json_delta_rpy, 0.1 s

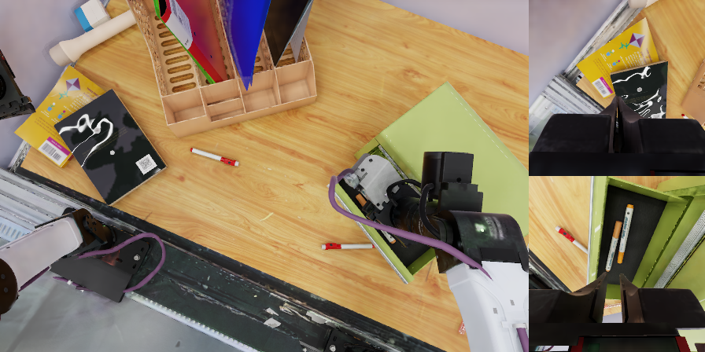R 272 -207 118, 13 23 -96, 95 -30 6, 22. L 191 494 152, 29 30 -91, 71 -70 0, 0. Camera 155 1 749, 15 6 -99, 40 -92 0

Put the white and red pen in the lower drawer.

{"right": {"position": {"x": -8.3, "y": 6.5, "z": -1.5}, "rotation": {"roll": -1.8, "pitch": 0.4, "yaw": 5.3}, "grip": 0.30}}
